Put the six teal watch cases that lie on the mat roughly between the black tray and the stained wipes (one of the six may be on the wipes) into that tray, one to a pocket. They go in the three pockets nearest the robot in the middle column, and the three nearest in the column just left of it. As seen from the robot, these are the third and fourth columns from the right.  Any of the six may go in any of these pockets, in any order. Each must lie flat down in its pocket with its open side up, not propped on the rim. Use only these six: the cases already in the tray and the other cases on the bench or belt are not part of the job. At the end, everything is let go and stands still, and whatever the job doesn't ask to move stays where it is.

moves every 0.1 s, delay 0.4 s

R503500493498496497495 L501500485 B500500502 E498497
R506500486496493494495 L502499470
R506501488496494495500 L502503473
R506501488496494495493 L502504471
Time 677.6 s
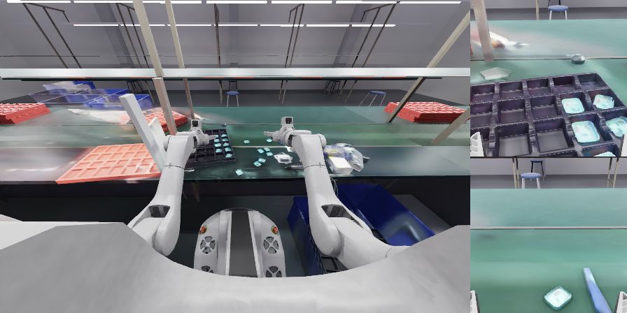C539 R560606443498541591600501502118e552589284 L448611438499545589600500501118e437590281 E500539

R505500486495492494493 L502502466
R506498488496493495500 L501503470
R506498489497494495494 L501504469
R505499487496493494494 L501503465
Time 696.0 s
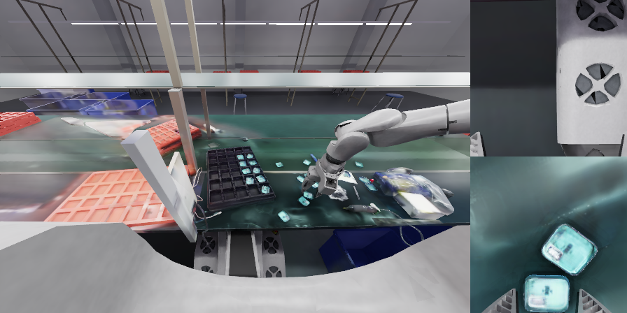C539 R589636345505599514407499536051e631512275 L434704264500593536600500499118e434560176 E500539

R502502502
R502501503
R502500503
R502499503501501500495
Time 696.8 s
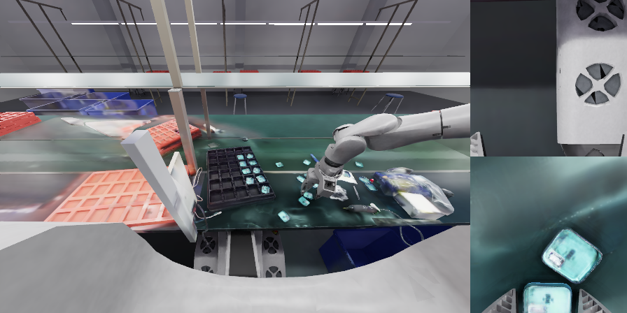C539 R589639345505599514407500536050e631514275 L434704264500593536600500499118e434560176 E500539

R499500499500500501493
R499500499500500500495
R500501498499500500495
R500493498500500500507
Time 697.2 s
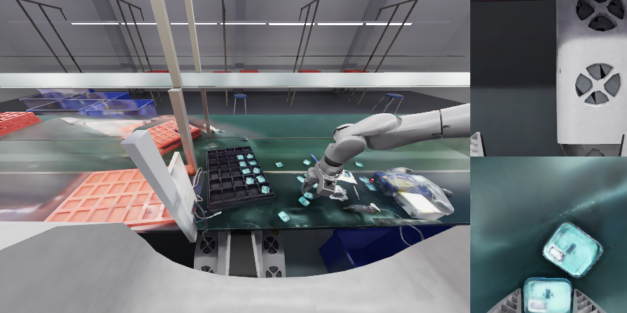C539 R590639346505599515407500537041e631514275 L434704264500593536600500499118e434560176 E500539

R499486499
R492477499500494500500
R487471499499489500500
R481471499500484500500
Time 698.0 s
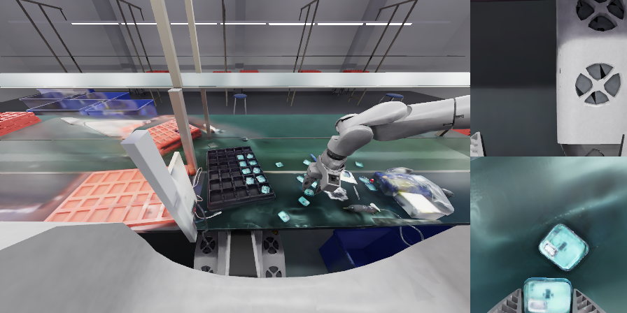C539 R587630345504599514404500528041e631511274 L434704264500593536600500499118e434560176 E500539

R474487500500480500500
R476490499500481499500
R475492499500481499500
R474495497500480499500
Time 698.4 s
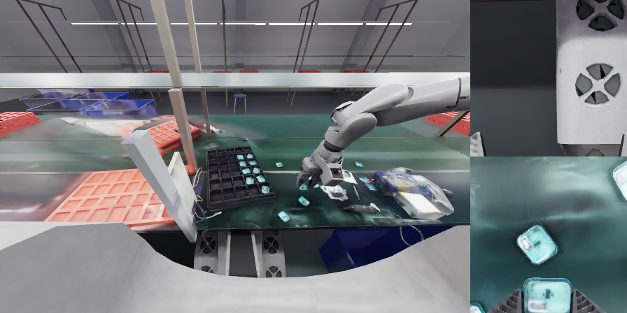C539 R576621345499599515400499502041e629506278 L434704264500593536600500499118e434560176 E500539

R476496497500480499500
R476497496499480500500
R476497497499480500500
R477498498500481499500
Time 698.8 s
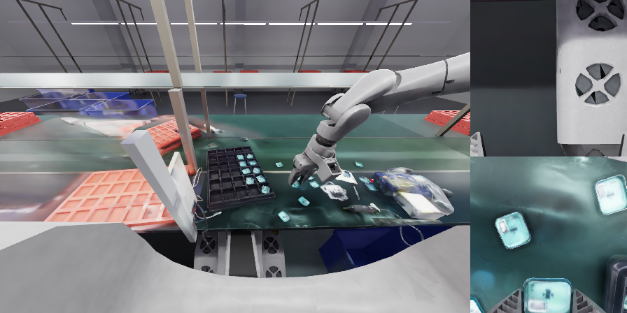C539 R566617346495599515403499476041e625501285 L434704264500593536600500499118e434560176 E500539

R476499497500481499500
R476500497500481499500e487502518
R477500497499481499500e487504517
R478502495499481499500
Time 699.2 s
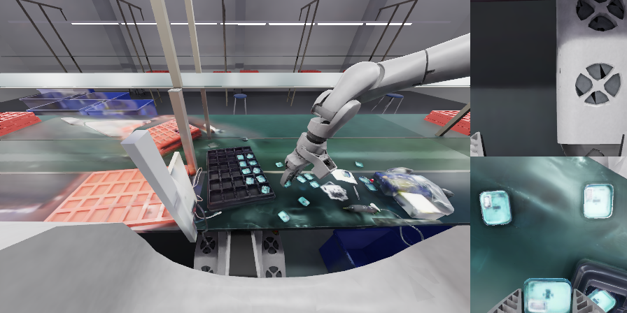C539 R556615345491599513413499450041e621498292 L434704264500593536600500499118e434560176 E500539

R477502496499481500500
R476502496499481500500
R476502497500481499500
R475503497500481499500
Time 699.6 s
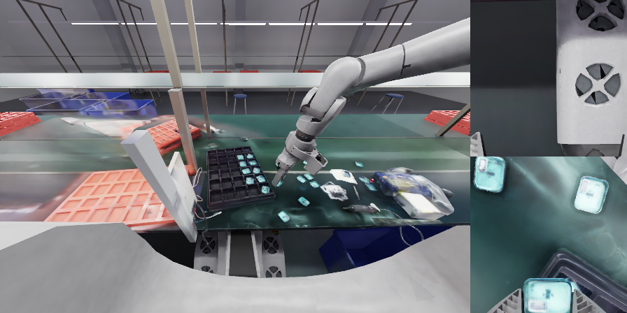C539 R545614345488599511430499429041e615498299 L434704264500593536600500499118e434560176 E500539

R475503497500481499500
R474504497499481500500
R473504497499481500500
R472505498500481500500
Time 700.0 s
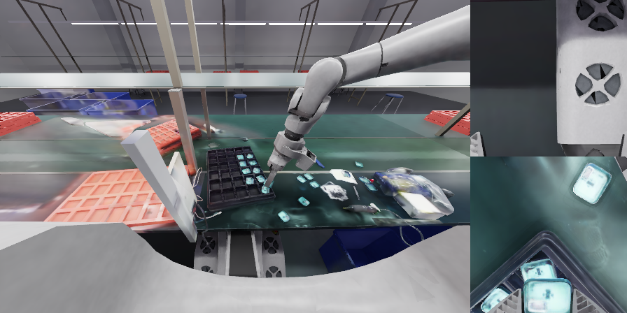C539 R535614344486599507451499413041e609498305 L434704264500593536600500499118e434560176 E500539

R470505498500481500500
R470506498500482500500
R472506499500484500500
R477505499500488500500
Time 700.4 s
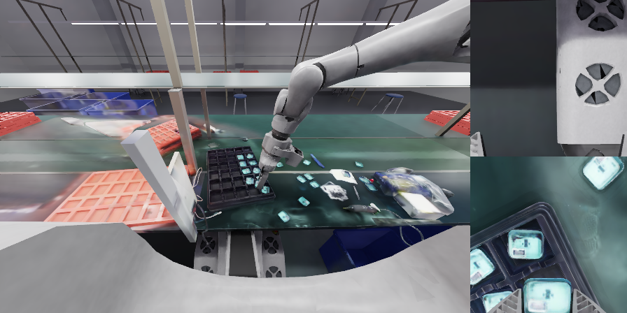C539 R525616344485599503476499403041e601499311 L434704264500593536600500499118e434560176 E500539

R482506499500491501500
R486506499500492501500
R490507499500493500500
R493507500500495500500
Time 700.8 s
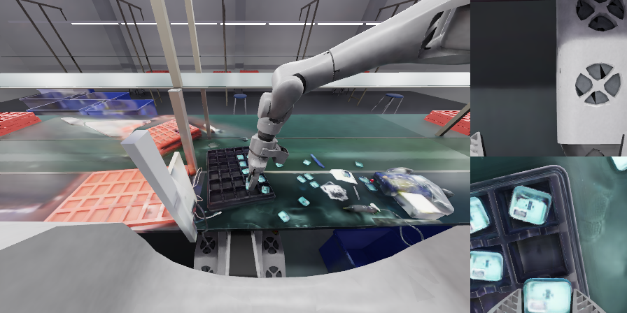C539 R515618343485599499499499400041e593499316 L434704264500593536600500499118e434560176 E500539

R494506500500496500500
R495505500500496500500
R495506499500496500500
R495506499500496500500
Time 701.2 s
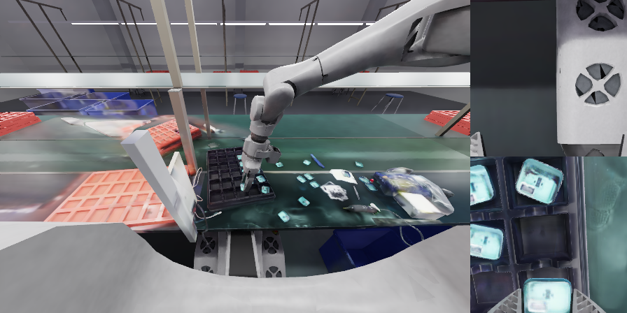C539 R510620343485599497510499400041e589499318 L434704264500593536600500499118e434560176 E500539

R496504499
R498502500
hold
hold
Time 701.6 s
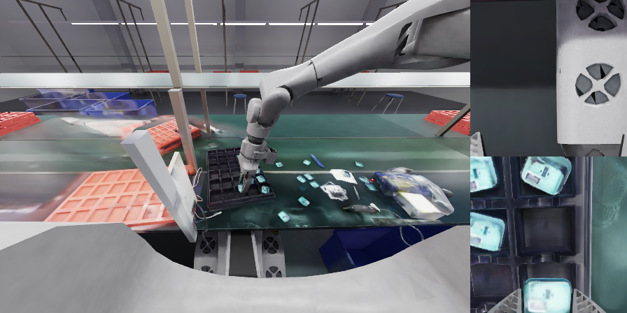C539 R508622343485599497515499401041e587500319 L434704264500593536600500499118e434560176 E500539

hold
R501504500
R501507501
R501508501501499500500
R501507501
R501507500
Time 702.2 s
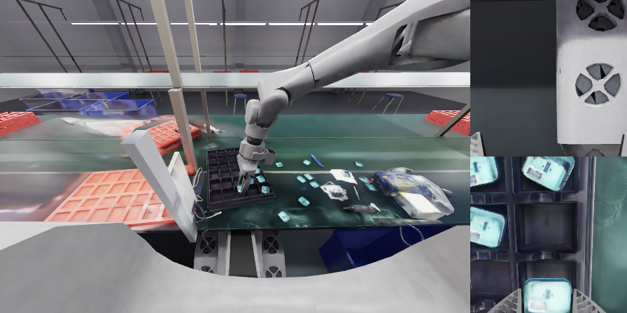C539 R507622343485599496516499401041e586501319 L434704264500593536600500499118e434560176 E500539

R501506500
R500504500
hold
hold
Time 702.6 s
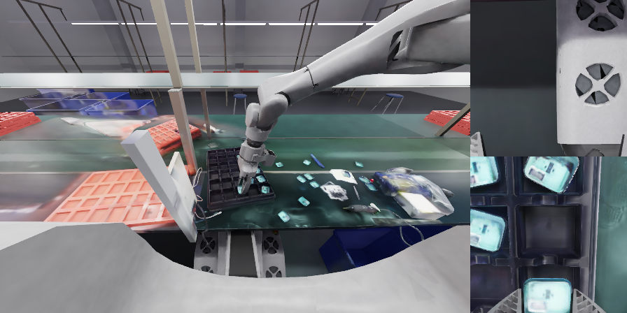C539 R507625343485599497517500401041e586502319 L434704264500593536600500499118e434560176 E500539

hold
hold
hold
hold
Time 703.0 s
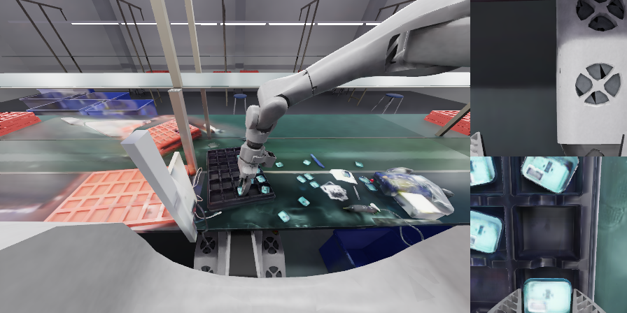C539 R507626343485599497517499402041e586503319 L434704264500593536600500499118e434560176 E500539

R500500500500499500514
R500500500500499500510
R500500499499500500506
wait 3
R503493499
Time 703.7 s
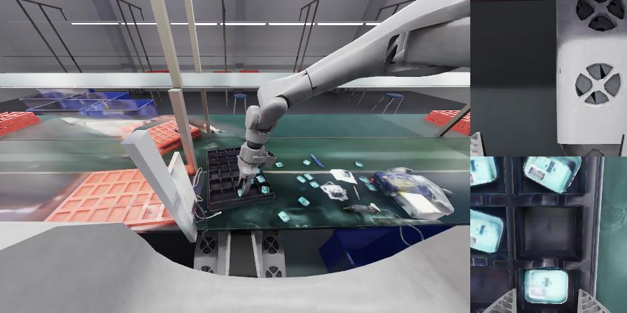C539 R507626343485599497518500402050e586503319 L434704264500593536600500499118e434560176 E500539

R505486499
R516481500501504500500
R526479499501508500500
R535483498500513499500
R537487499500515500500
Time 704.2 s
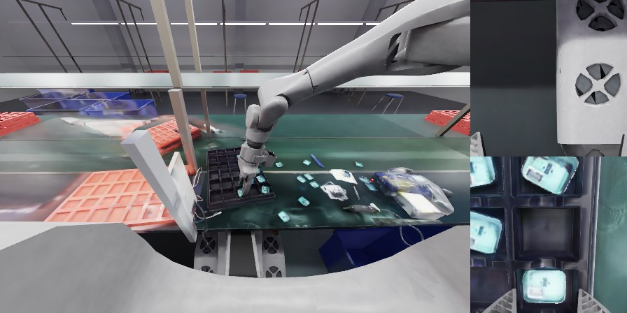C539 R508625343485599496518499402050e587502319 L434704264500593536600500499118e434560176 E500539

R532491499500513500500
R532494498500514500500
R535496497500516500500
R528497498500512500500
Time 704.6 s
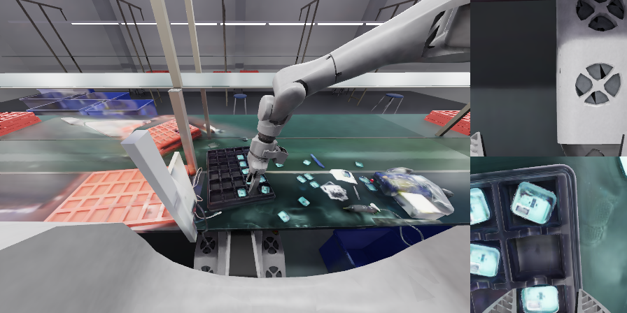C539 R518619342484599498506499400050e595498314 L434704264500593536600500499118e434560176 E500539

R528497498500513500500
R533498496500516500500
R525499497500512499500
R525500498500513500500
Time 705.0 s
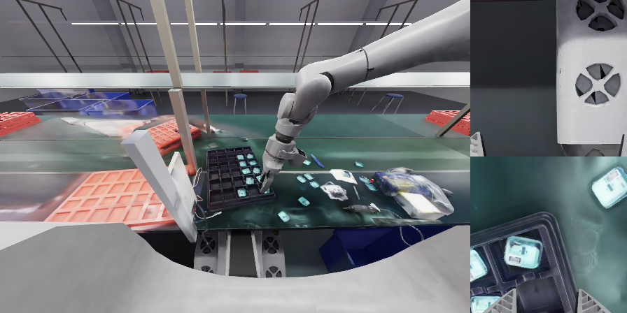C539 R531617341484599501487499401050e606498307 L434704264500593536600500499118e434560176 E500539

R532501496500516500500
R524500497500512500500
R524500498500512500500
R532503496499516500500
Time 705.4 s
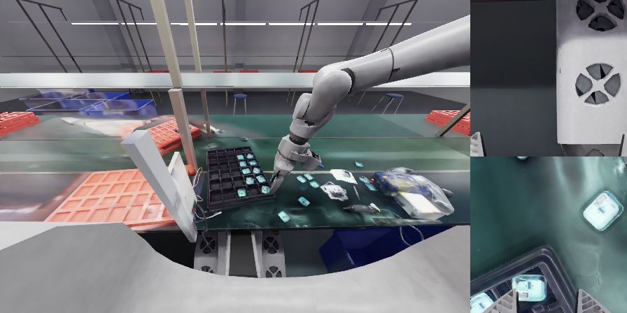C539 R541617341485599505469500405050e614499301 L434704264500593536600500499118e434560176 E500539

R524502496499512500500
R523502498500512500500
R531505497500515500500
R525503497500512501500
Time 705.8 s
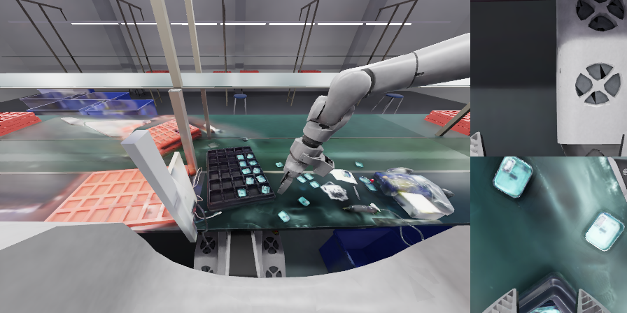C539 R552618340486599507451500413050e620502293 L434704264500593536600500499118e434560176 E500539

R523504497500512501500
R528507497500513500500e510504478
R527507497500512500500e508502480
R517503505502510501500
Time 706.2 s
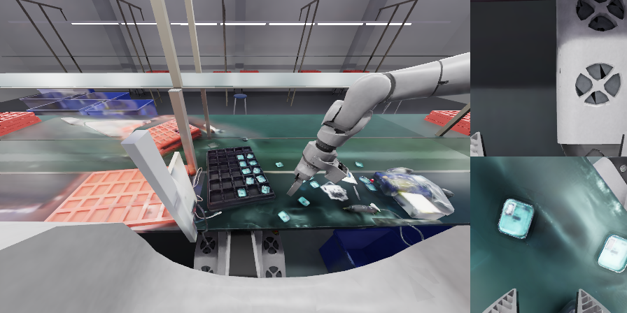C539 R563620339488599509436500423050e626506285 L434704264500593536600500499118e434560176 E500539

R513506503501508501500
R510508501500507501500
R508508500500506501500e501497496
R507507499500505501500e501494497
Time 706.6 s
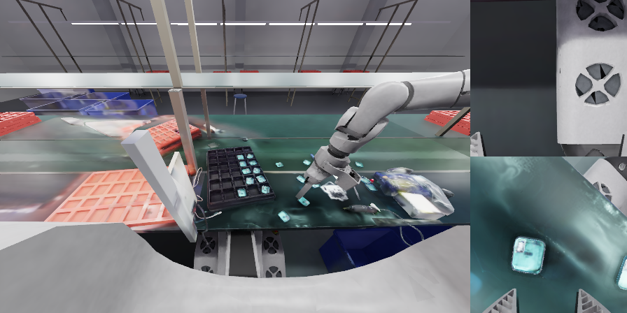C539 R573624337490599511425500434050e630509277 L434704264500593536600500499118e434560176 E500539

R504500505501503500500
R503500503501503500500
R504503501
R504504500500503501500
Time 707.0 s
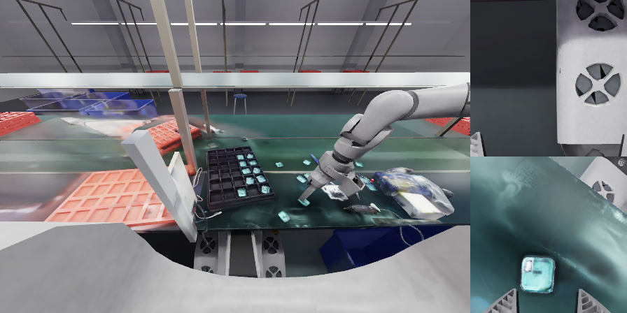C539 R578628336491599511419499441050e631510274 L434704264500593536600500499118e434560176 E500539

R505504500500503500500
R503502500
hold
hold
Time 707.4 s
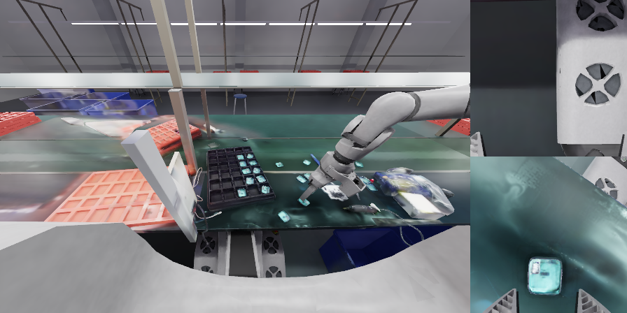C539 R580629337491599512417500444050e631510273 L434704264500593536600500499118e434560176 E500539

hold
hold
R500508500
R500516500
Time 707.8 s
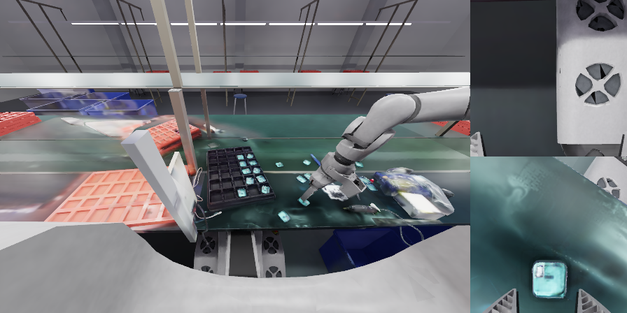C539 R581630337492599513416500445050e631510272 L434704264500593536600500499118e434560176 E500539

R501519499
R501518499
R500513499
R500509500
R501505501
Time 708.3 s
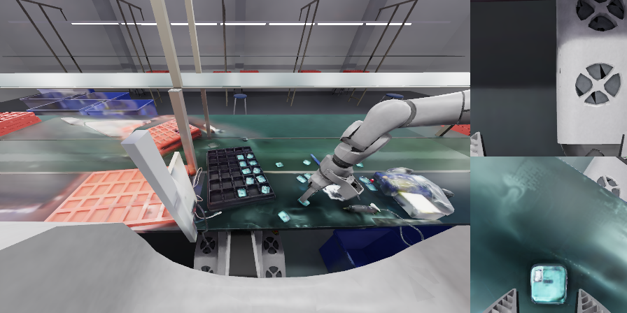C539 R581633337491599513416500446050e631511273 L434704264500593536600500499118e434560176 E500539

R501502502
R500501502
R500500502
R500500502
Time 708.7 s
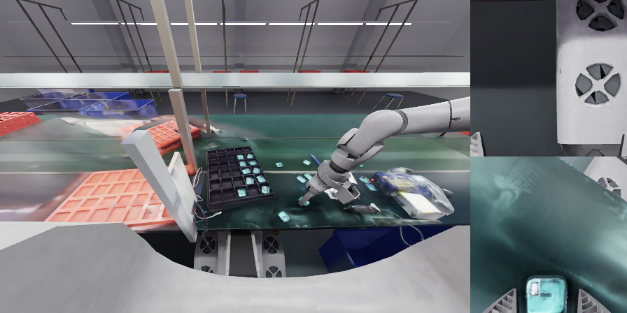C539 R581638336491599512416499446050e631512274 L434704264500593536600500499118e434560176 E500539

R501499503
R501499503500500500495
R500499502500500500495
R499499501500500500493
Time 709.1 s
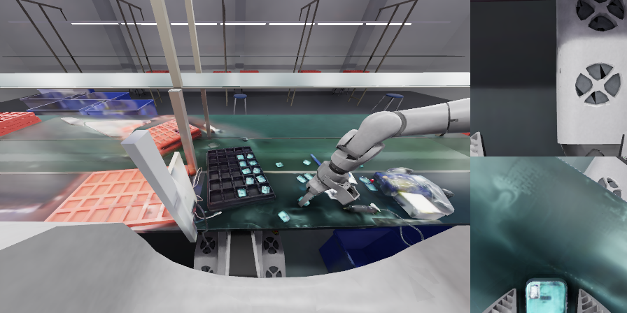C539 R581639336491599512416499446050e631512275 L434704264500593536600500499118e434560176 E500539

R499500500500500501493
R499500499500500501493
R500500500500500500493
R501500500500500500493
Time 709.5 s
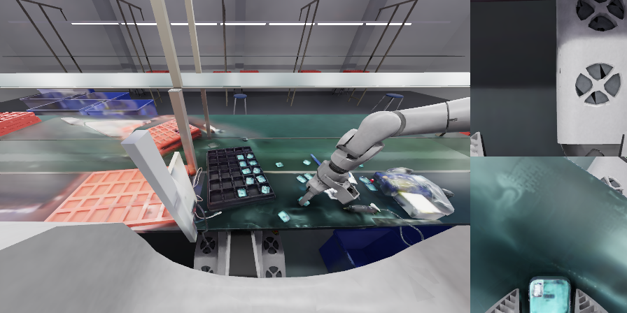C539 R581639337492599512416500446044e631512275 L434704264500593536600500499118e434560176 E500539

R500500499500500500493
R500500499500500500495
R500500499500500500495
R499493499500500500507
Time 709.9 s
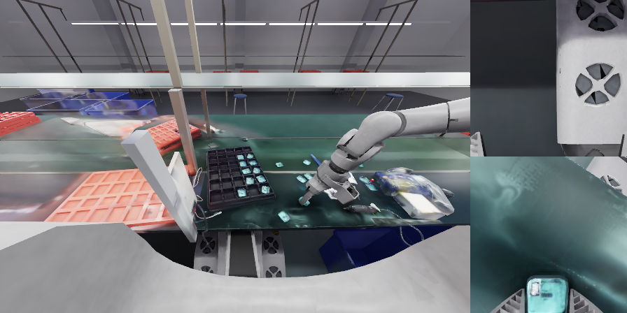C539 R581639337491599512416499446035e631512275 L434704264500593536600500499118e434560176 E500539

R499485499
R493476499500501500500
R487470500500502500500
R473466503500503500500
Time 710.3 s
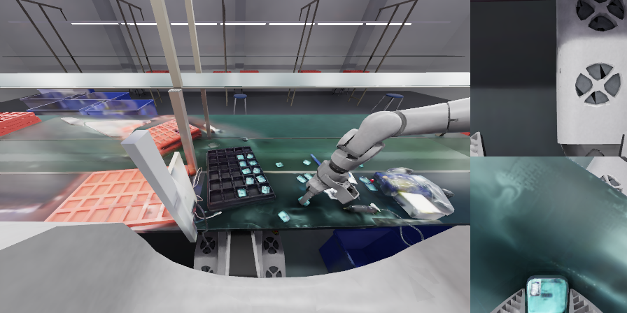C539 R581639337491599513416499446035e631512275 L434704264500593536600500499118e434560176 E500539

R464465504501504500500
R463475504501504499500
R465482505501504499500
R466487503501504499500
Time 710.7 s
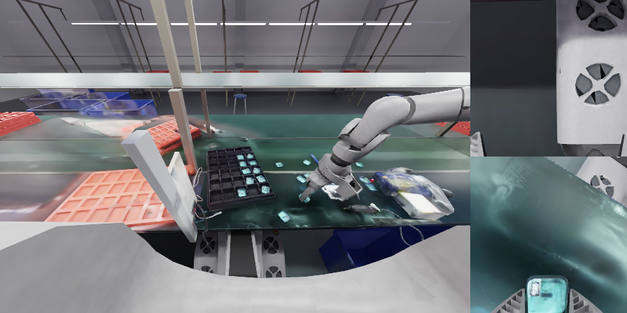C539 R576629336491599512414498448035e630509275 L434704264500593536600500499118e434560176 E500539

R479493501
R477495501500502500500
R468494501500503500500
R464494501500504500500
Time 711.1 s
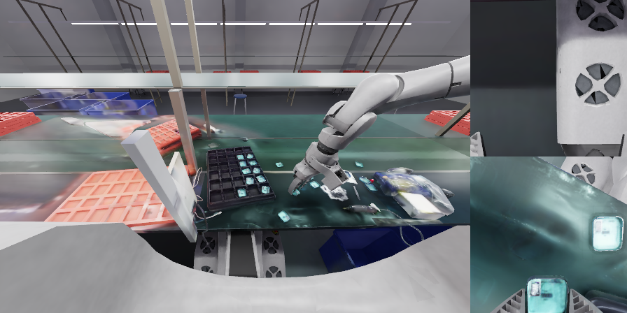C539 R562619338492599513411499454035e626500284 L434704264500593536600500499118e434560176 E500539

R477497500
R477499500500502500500
R469498501500504500500
R463498501500505500500
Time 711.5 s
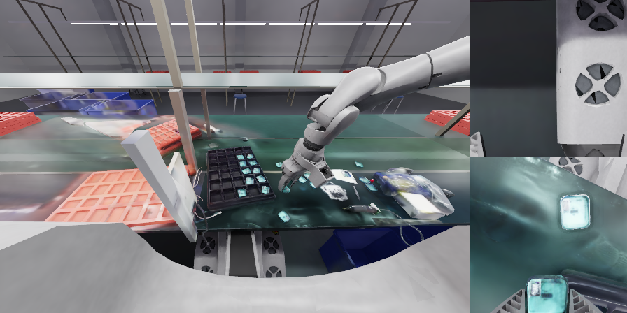C539 R551616338493599514409499459035e620496291 L434704264500593536600500499118e434560176 E500539

R477500500
R477501501500503499500
R469500502500504500500
R463501502500504500500e473506523
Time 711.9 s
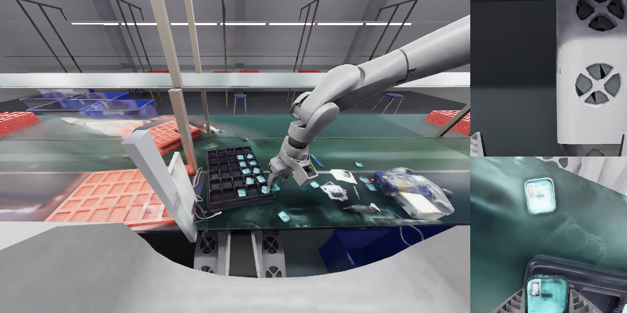C539 R539615339493599514407499463035e613493299 L434704264500593536600500499118e434560176 E500539

R477502500e483507515
R478505499500503500500
R469504501500505500500
R463504501500505500500
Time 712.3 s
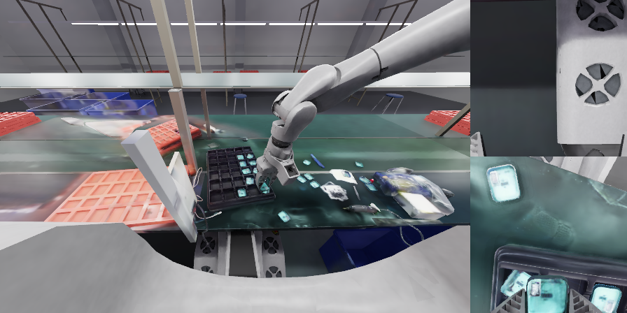C539 R528614339494599514405499468035e605492306 L434704264500593536600500499118e434560176 E500539

R477504500
R477506500500502499500
R469507501500504500500
R464508501500504500500
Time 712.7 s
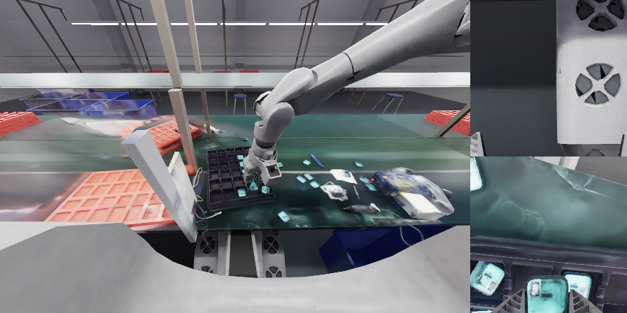C539 R517615340495599515404499473035e596494313 L434704264500593536600500499118e434560176 E500539

R477506500
R481509499499502500500
R482512500
R483512500500502500500
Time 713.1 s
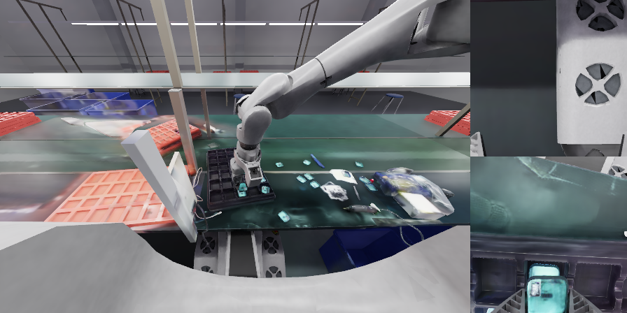C539 R506617340496599515403499477035e586496318 L434704264500593536600500499118e434560176 E500539

R485510499
R487508499500502500500
R490506499
R492505499
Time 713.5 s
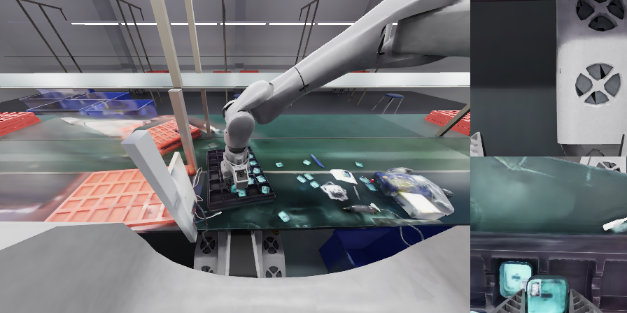C539 R498621341496599515402499479035e578499321 L434704264500593536600500499118e434560176 E500539

R493504499500502500500
R495502500
R497503500
R498505500
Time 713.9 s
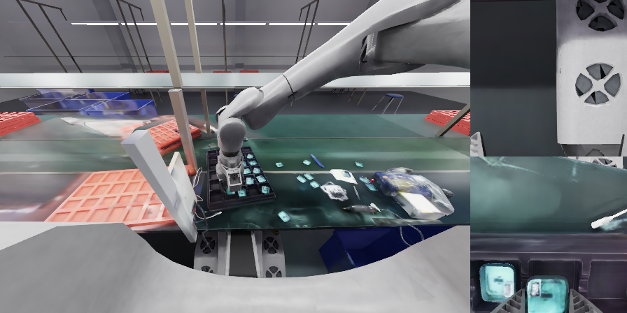C539 R494624341497599515402500481035e574502322 L434704264500593536600500499118e434560176 E500539

R498507500
R499505500
R500503501
hold
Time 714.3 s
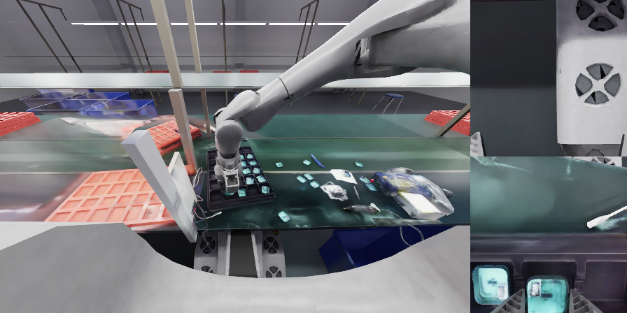C539 R493625340497599515402500482035e572503323 L434704264500593536600500499118e434560176 E500539

hold
hold
hold
hold
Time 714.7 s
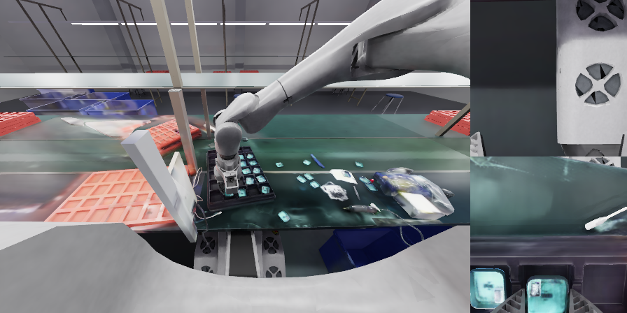C539 R492626340497599515402500482035e572504323 L434704264500593536600500499118e434560176 E500539

hold
hold
hold
R500500500500500500514
R500500500500500500514
R500500500500500500509
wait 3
R502494499
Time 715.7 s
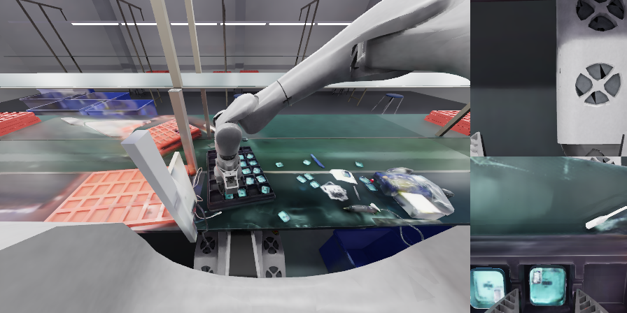C539 R492626340497599515402500483046e571504323 L434704264500593536600500499118e434560176 E500539

R503488499
R511481495499498500500
R518478490499497501500
R526481488500495501500
R532486488500494500500
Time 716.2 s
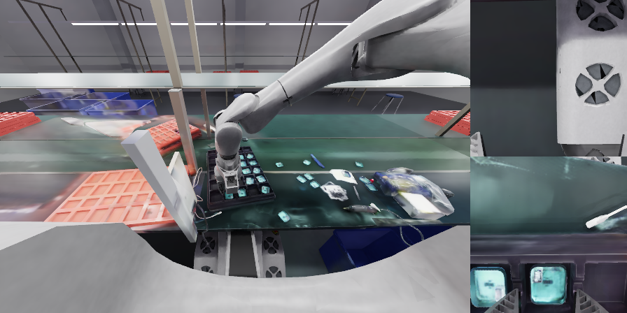C539 R493625341497599515402500483046e573503323 L434704264500593536600500499118e434560176 E500539

R527489490500495500500
R528492490500494500500
R532495488500492500500
R532496487500493500500
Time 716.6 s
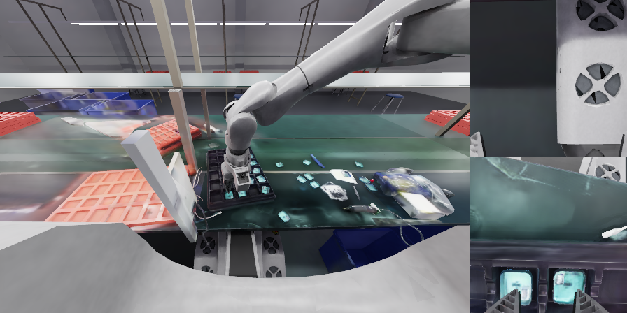C539 R501619337496599515403499478046e581498320 L434704264500593536600500499118e434560176 E500539

R531497487500493500500
R533499486500492500500
R532500486499492501500e535505478
R531501487499492501500e535508476
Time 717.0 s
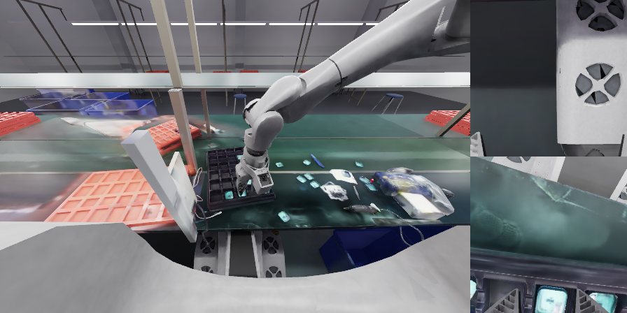C539 R513617333495599515405500469046e593494314 L434704264500593536600500499118e434560176 E500539

R532504486500492500500
R530504486500493500500
R530505486499493501500
R530507487500493501500
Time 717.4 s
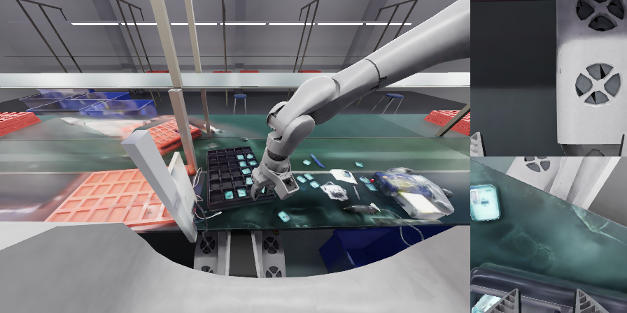C539 R527618329493599514409500458046e606494306 L434704264500593536600500499118e434560176 E500539

R526507489500494501500
R515503492500496501500
R511505494500497500500
R510509494500497500500
